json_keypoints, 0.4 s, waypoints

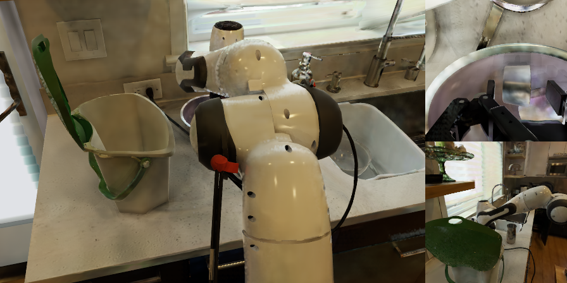R 744 -47 50, 12 1 -99, -57 82 -6, 58. Camera -165 145 770, 75 -14 -64, -17 -98 1
{"arm": {"points": [729.9, -47.2, 169.4, 766.2, -78.3, 52.7, 721.5, -14.8, 47.7]}}

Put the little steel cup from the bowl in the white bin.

{"arm": {"points": [735.9, -44.7, 164.4, 773.8, -75.7, 48.1, 728.9, -12.5, 42.6]}}
